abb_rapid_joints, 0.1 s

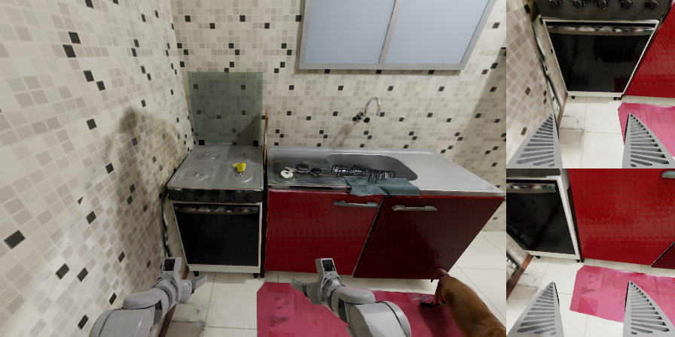R joints -68 -2 -4 -114 0 -55 2, 502 -183 -132, 65 8 -75, 10 -99 -2, 119. L joints 72 2 -5 -118 -1 53 -4, 499 267 -113, 69 0 -72, 1 -100 1, 119. Base. Camera 48 25 616, 87 1 -50, 1 -100 0
T_ROB_R: MoveAbsJ [-68.1,-1.8,-3.9,-114.2,-0.1,-54.8,2.4], vmax, fine, tool0;
T_ROB_R: g_MoveTo 119.2;
T_ROB_L: MoveAbsJ [71.6,2.4,-4.7,-118.0,-1.5,52.6,-4.2], vmax, fine, tool0;
T_ROB_L: g_MoveTo 119.2;
Set_base [0.0,0.0,0.0];

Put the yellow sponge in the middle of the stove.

T_ROB_R: MoveAbsJ [-66.7,-2.0,-5.2,-116.9,-0.5,-55.1,2.5], vmax, fine, tool0;
T_ROB_R: g_MoveTo 119.9;
T_ROB_L: MoveAbsJ [72.3,3.1,-6.4,-122.1,-2.3,52.7,-5.2], vmax, fine, tool0;
T_ROB_L: g_MoveTo 118.9;
